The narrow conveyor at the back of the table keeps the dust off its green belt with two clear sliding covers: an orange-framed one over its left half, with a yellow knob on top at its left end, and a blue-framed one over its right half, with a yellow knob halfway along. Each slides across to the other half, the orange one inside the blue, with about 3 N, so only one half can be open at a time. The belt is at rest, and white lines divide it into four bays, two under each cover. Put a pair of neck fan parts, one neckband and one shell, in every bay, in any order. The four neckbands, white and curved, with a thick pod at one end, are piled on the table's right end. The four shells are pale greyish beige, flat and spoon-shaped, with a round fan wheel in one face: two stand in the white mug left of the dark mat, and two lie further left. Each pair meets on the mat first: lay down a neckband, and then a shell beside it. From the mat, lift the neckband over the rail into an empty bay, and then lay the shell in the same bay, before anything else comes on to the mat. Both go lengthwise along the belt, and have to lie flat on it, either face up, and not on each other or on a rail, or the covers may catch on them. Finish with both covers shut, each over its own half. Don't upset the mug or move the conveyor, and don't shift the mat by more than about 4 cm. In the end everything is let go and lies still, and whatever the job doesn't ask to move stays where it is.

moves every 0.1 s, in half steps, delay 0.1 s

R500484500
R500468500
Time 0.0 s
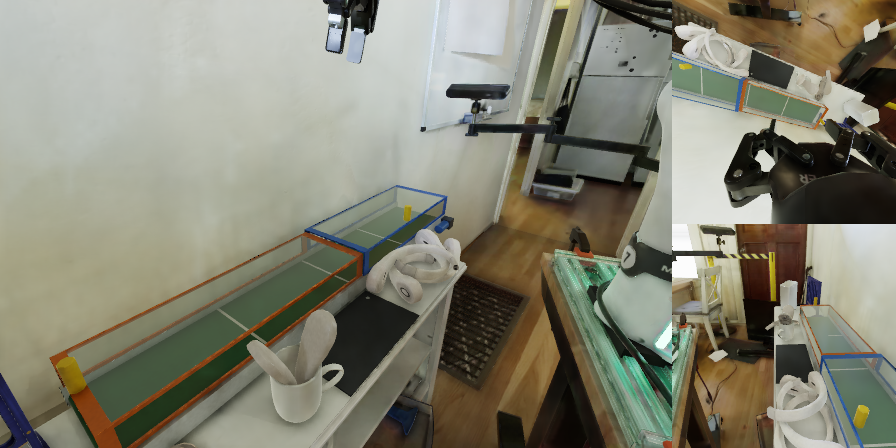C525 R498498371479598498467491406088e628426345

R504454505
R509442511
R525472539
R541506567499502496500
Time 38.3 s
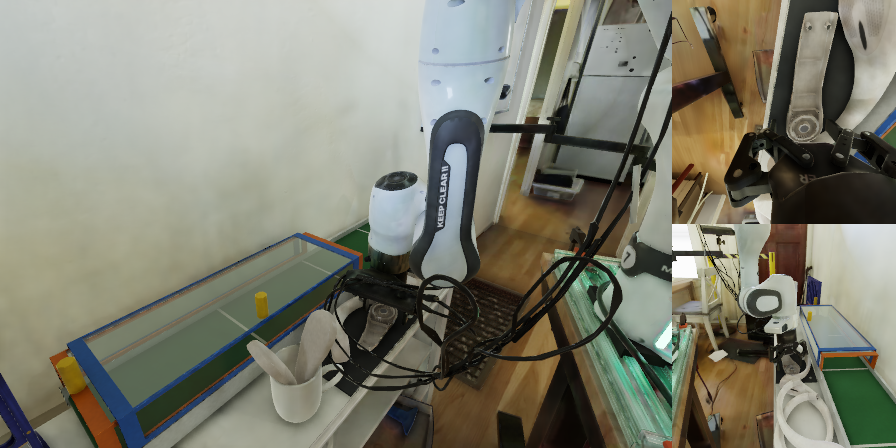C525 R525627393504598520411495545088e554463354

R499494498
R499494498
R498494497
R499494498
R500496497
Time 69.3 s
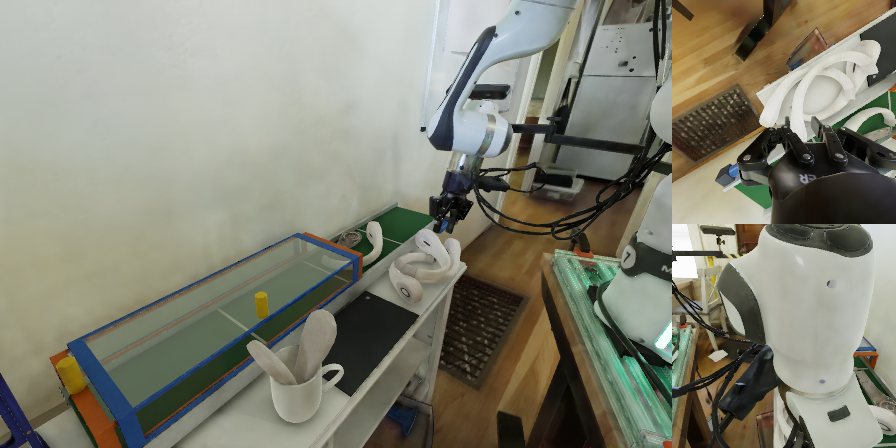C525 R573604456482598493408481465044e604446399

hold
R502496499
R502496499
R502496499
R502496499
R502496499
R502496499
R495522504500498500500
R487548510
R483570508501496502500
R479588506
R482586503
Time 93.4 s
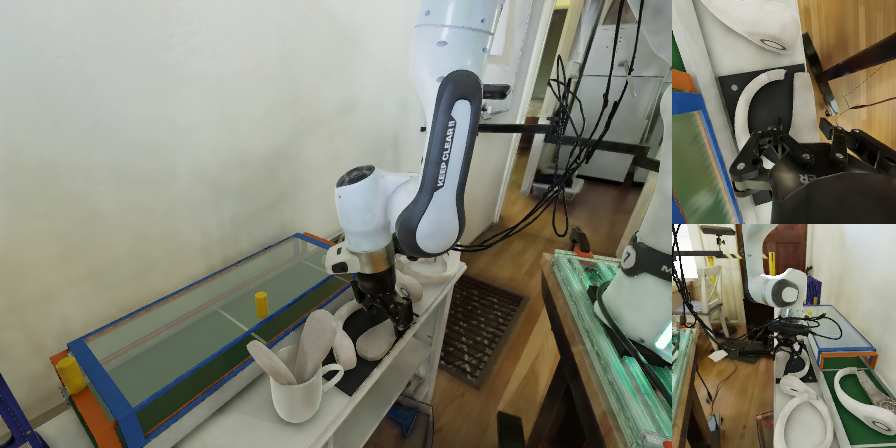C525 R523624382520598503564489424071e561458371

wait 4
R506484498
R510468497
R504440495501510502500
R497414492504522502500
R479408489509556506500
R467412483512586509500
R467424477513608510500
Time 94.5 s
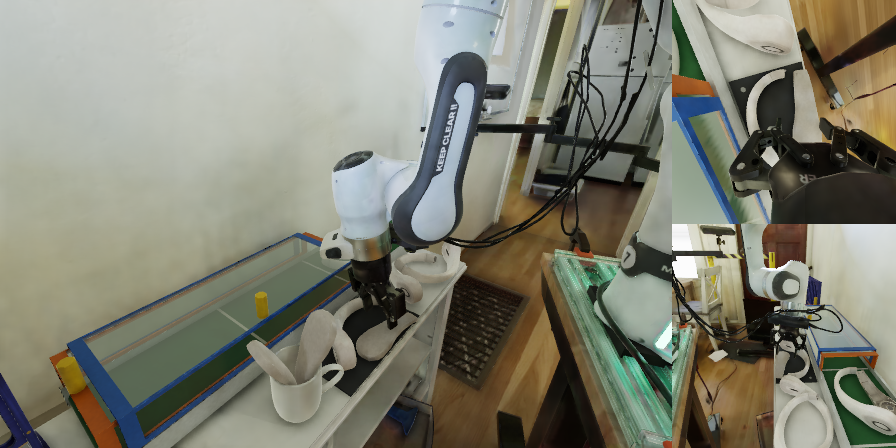C525 R519617382517599504552495415071e564454369

R473438471513620510500
R478448471512626509483
R479454473510630510483
R479458476509630511487
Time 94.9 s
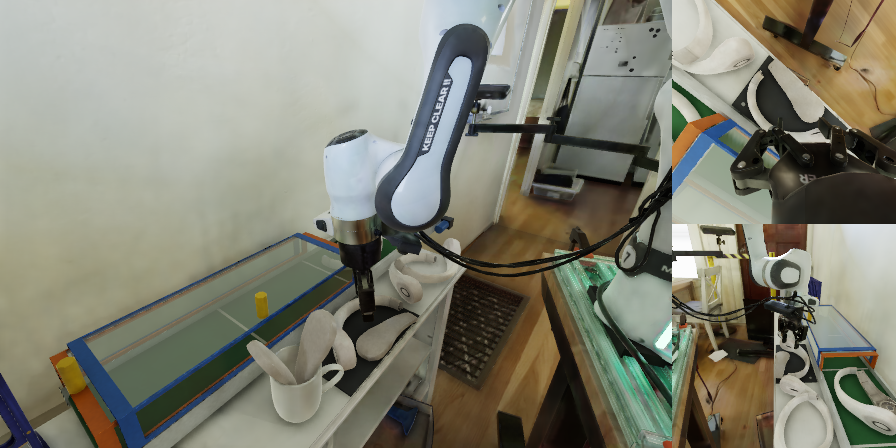C525 R511610380511599502494503400062e566449364

R476458478507630512500
R470460477504630512500
R469460476503630513500
R465462474501624512500
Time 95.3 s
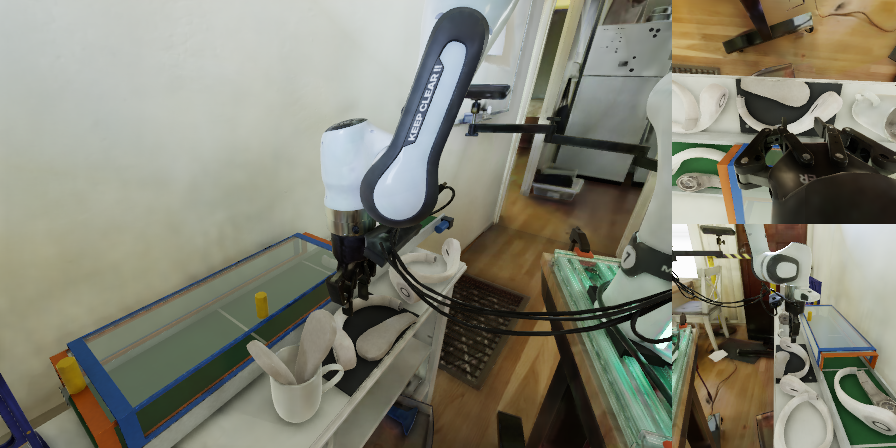C525 R505605377505600501433505425054e567448358

R461464472499616511500
R461478475496590508500
R464494480496568505500
R479518486497542502500
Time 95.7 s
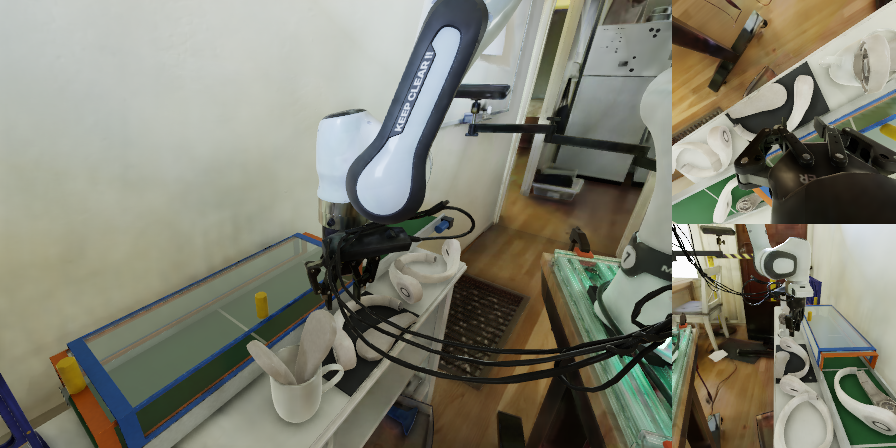C525 R498601374499600501403499474054e567447353

R493540490498524501500
R500542493497512500500
R502532493497506500500
R498518491
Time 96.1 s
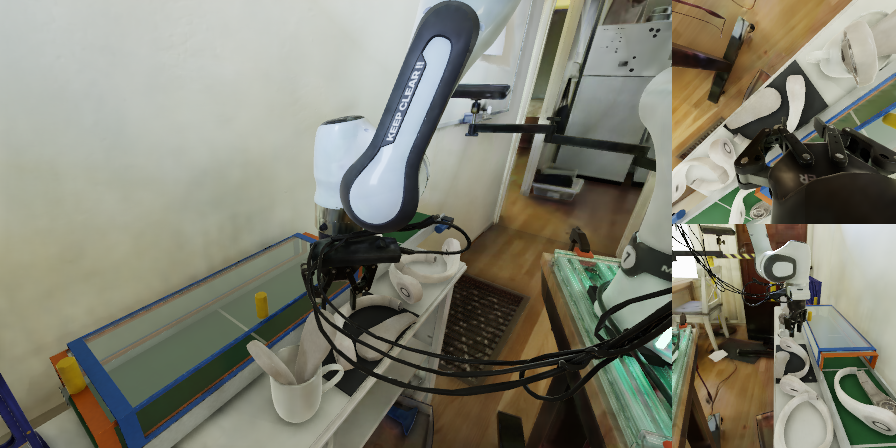C525 R497605374499600501402499482054e565449353

R497506490
R497502490
R499502488
R500502490
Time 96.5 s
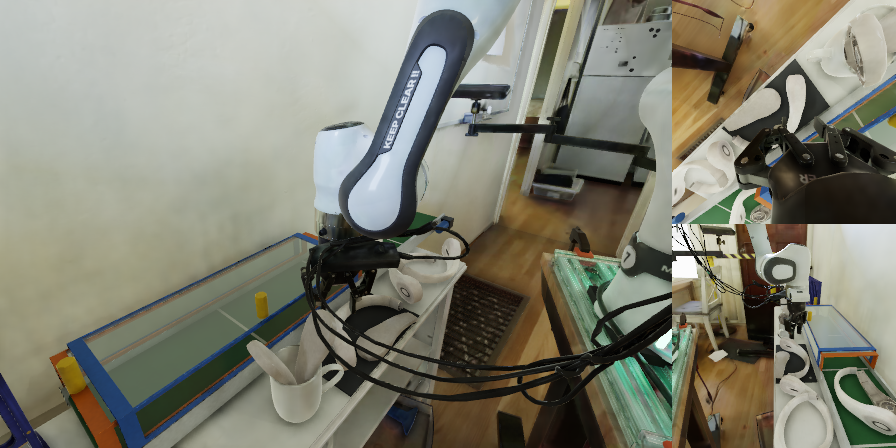C525 R497606373498600501401499484054e564450352

R501502494
hold
hold
R502500503
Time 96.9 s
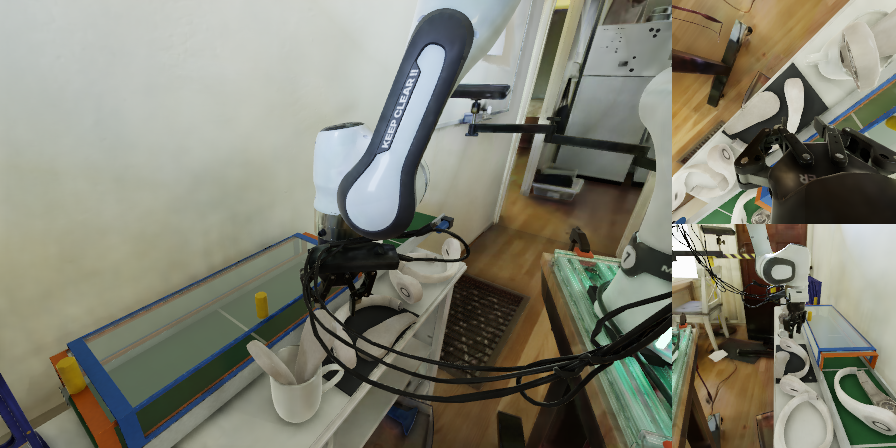C525 R497606372498600500401498485054e564450352

hold
hold
hold
hold
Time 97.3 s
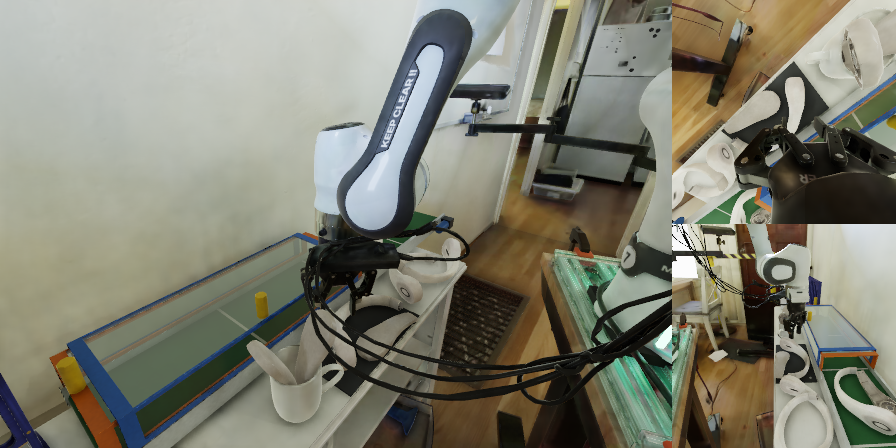C525 R497606373498600500401498484054e563451353

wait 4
R496526501
R490552503502498499500
R489574506
R489586506
R488578507
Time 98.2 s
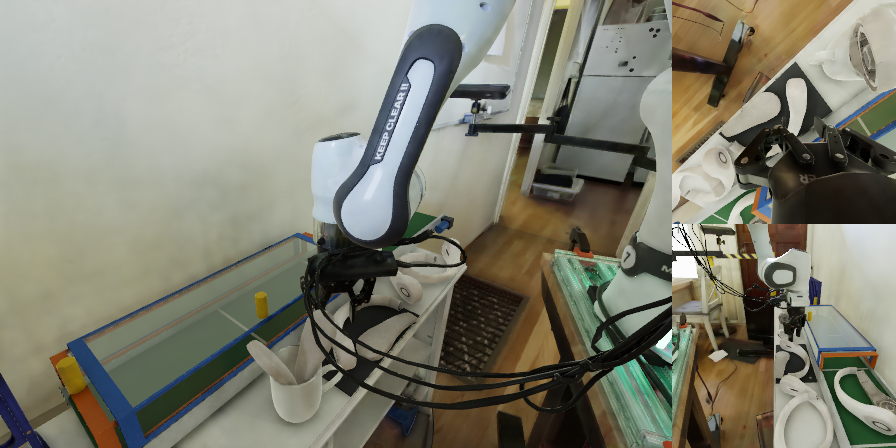C525 R497612372500600499401500483054e560454353

R488568507
R489542506
R492522506
R494506505
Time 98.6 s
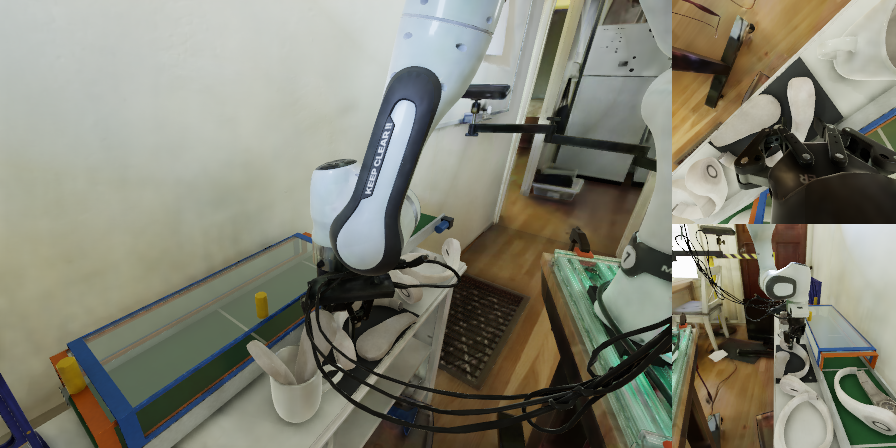C525 R497621372501600499401501483054e555461354

R495500504
R497498502
R497498502
R498498504504498505460
R498498504504498505460
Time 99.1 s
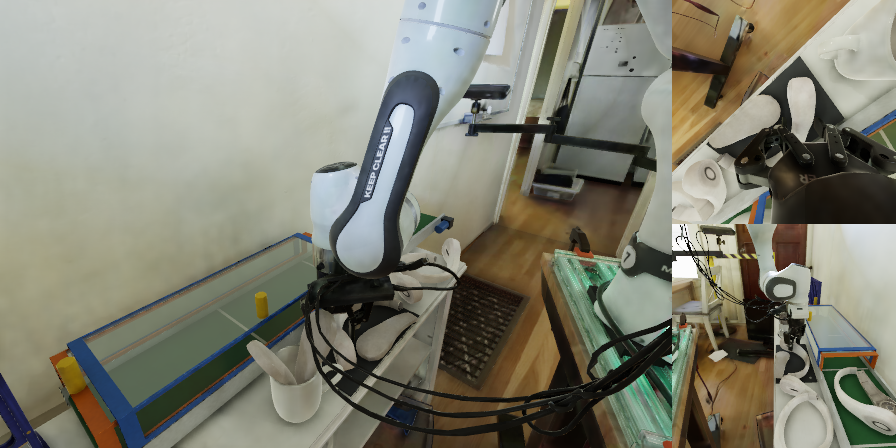C525 R497622372501600499401501483052e554462355

R500498503504500505460
R502500503502500503460
R506500501501500502470
R506500501501500502470
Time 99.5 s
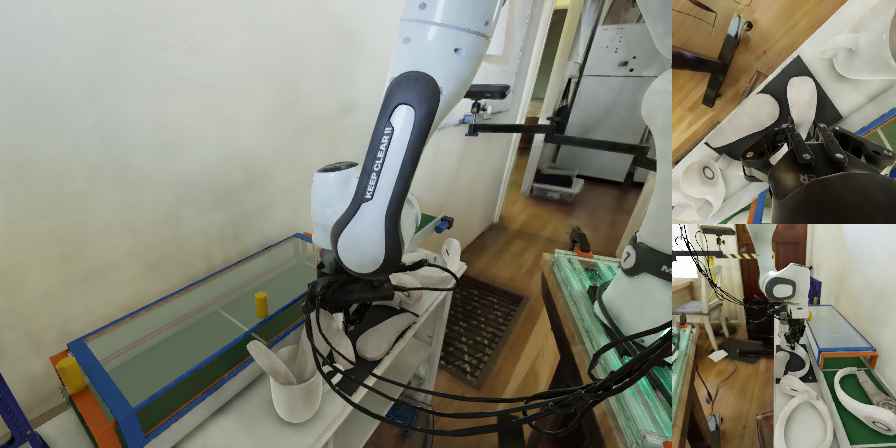C525 R496622372500600500401500483030e554461355

R512486499501500502470
R518472497
R516432498
R515392496
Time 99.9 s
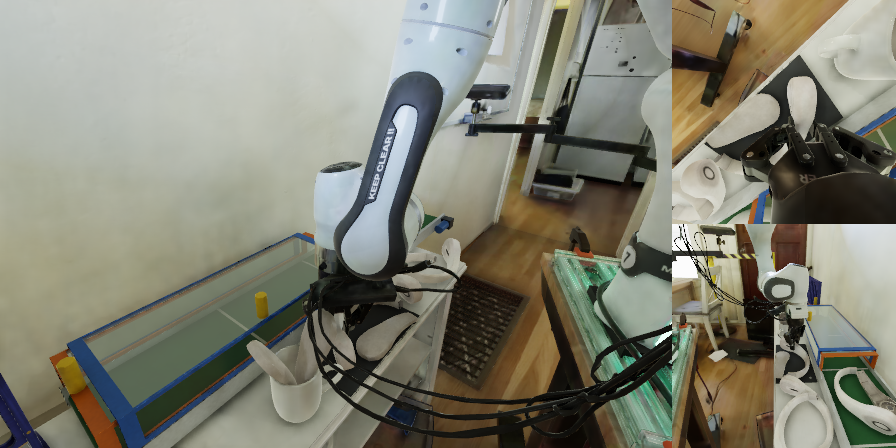C525 R497621372499600500402499483030e556460354

R510340497
R512302493
R520300500
R532312508498502494490
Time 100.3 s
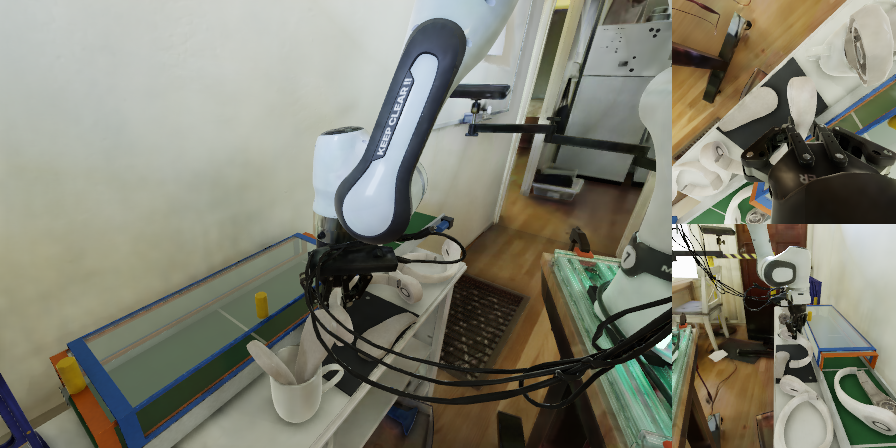C525 R495604374497600501402497482030e564450352

R547360558498504494490
R555406601500506493490
R567448643500506493490
R574474665500504493490
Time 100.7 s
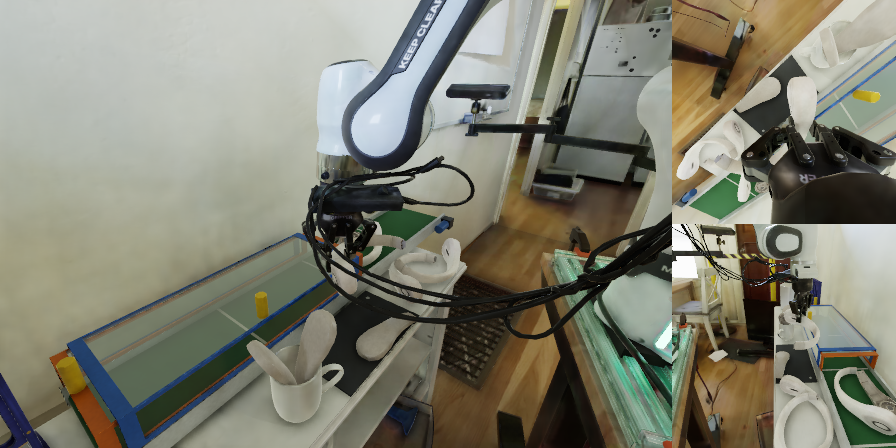C525 R498584383496600500401496483030e578439354

R577486676500502493490
R573488674498502494490
R566488671498504494490
R556488669496504495490
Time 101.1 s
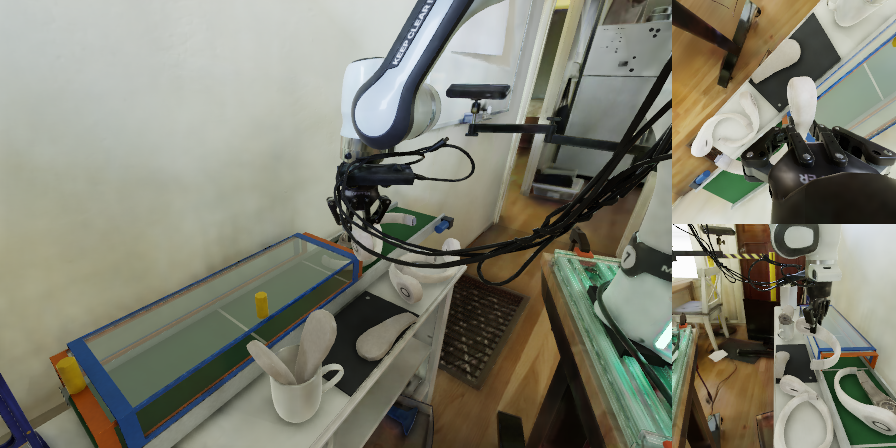C525 R509583411497600502401498486030e581438362

R549490672496504495490
R545494674496504495490
R544498676496504495490
R543500678496504495490
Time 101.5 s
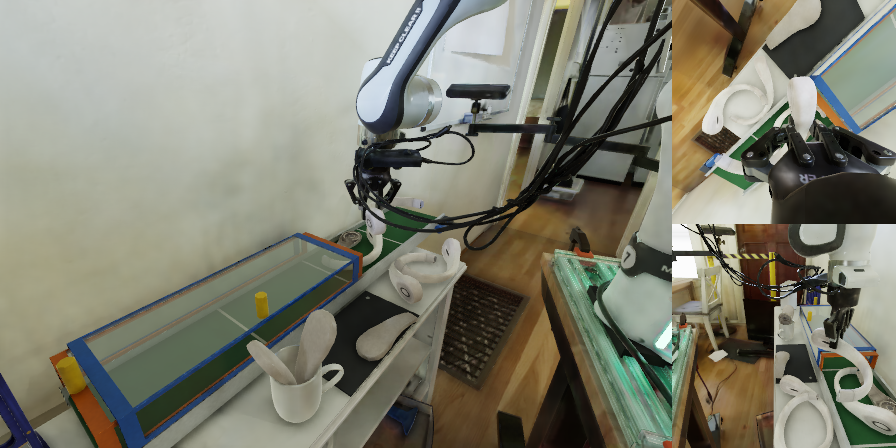C525 R519582437498600502401498488030e581440371

R542500680495504496490
R541500682495504496490
R541500685495504496490
R539500686496502495490
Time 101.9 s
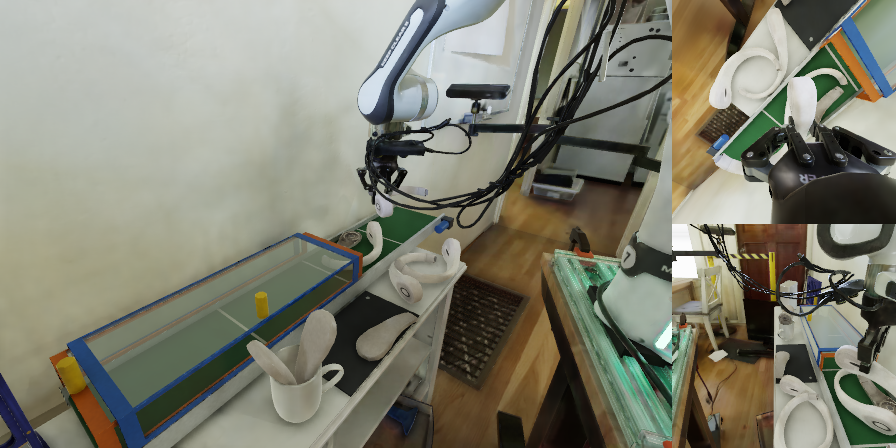C525 R529582464498600502400498491030e579447382

R538502685496502495490
R537504683
R526530659
R515554635
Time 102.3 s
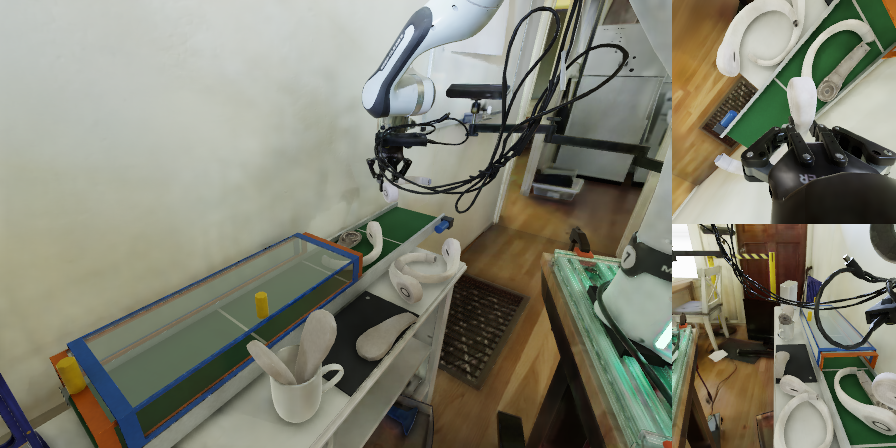C525 R538582490498600502400499493030e578456395

R498588592
R485610559
R482600529
R483578513
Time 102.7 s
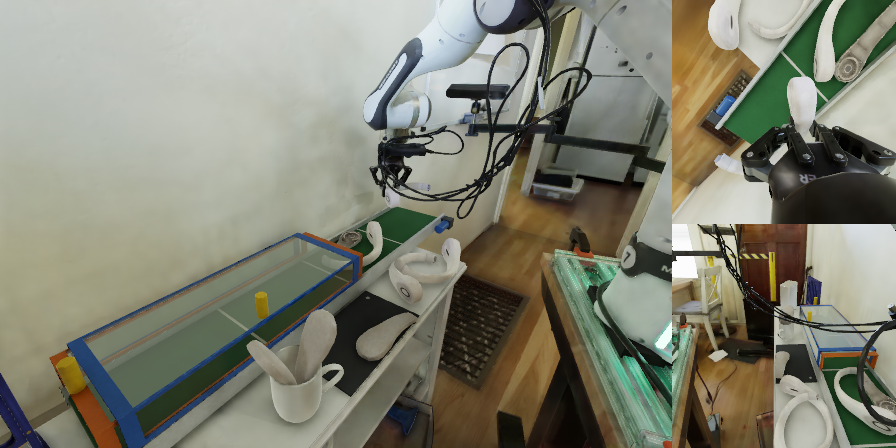C525 R541595503499600501400499494030e577469405

R483540513
R484508515
R485490517
R487484515
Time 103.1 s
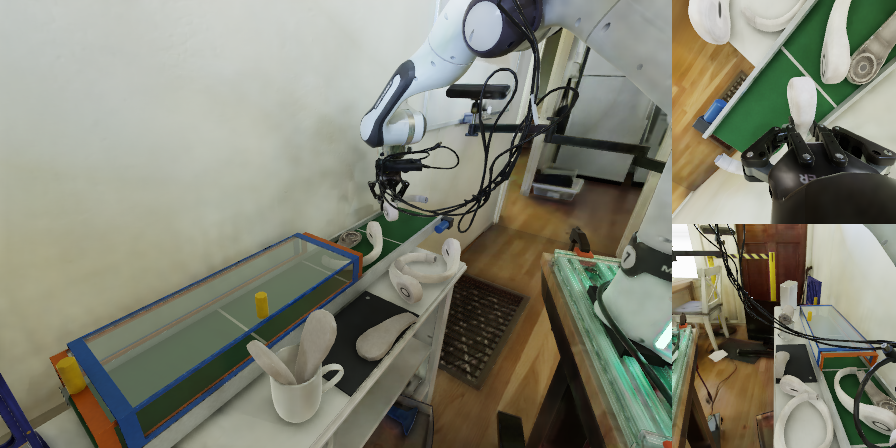C525 R541604503500600500400500493030e575476408

R489486511
R492490506
R496496501
hold
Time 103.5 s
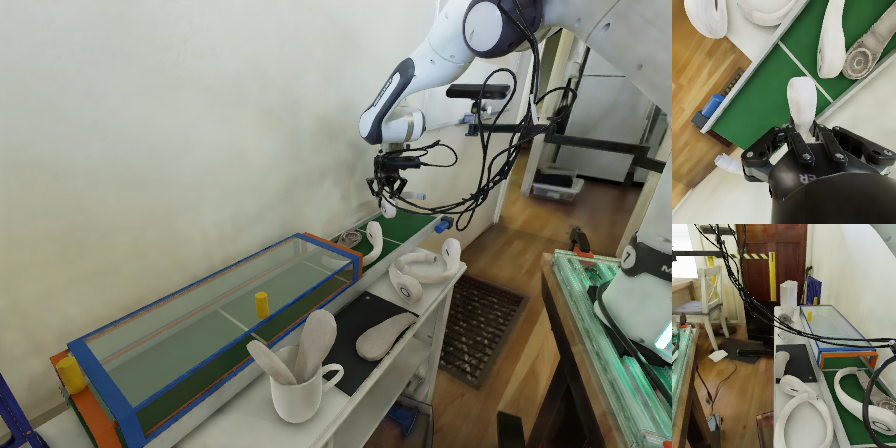C525 R539602505499600502400499493030e575477408

R501502494
R502502496
hold
hold
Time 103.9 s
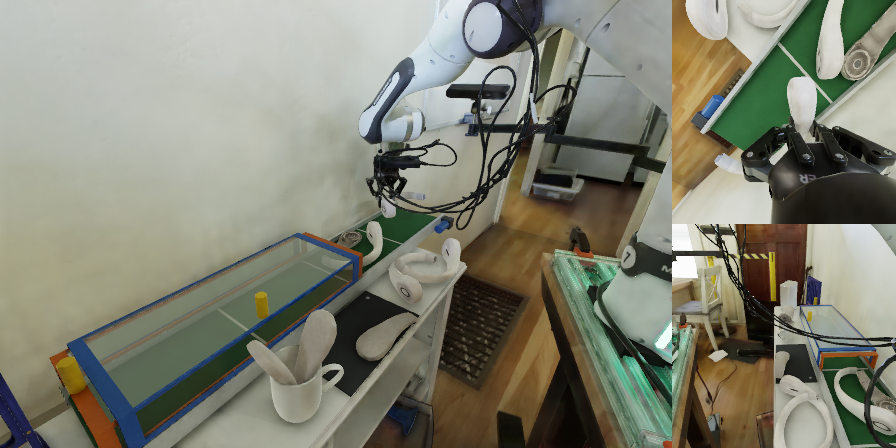C525 R539602504500600500400500493030e575477408

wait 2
R498518507500502503490
R493536513499502506490
R493552513
R495558514
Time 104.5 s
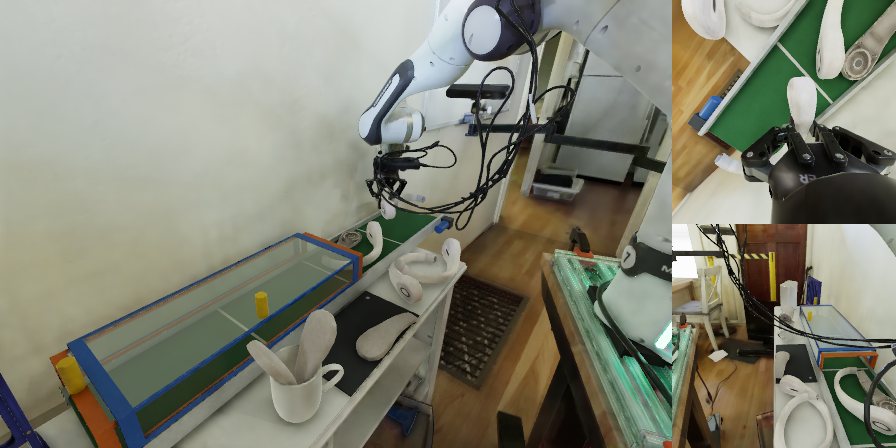C525 R539604505499600499400499493030e575478409

R496554511
R493548510
R493530510
R494516509505500504490
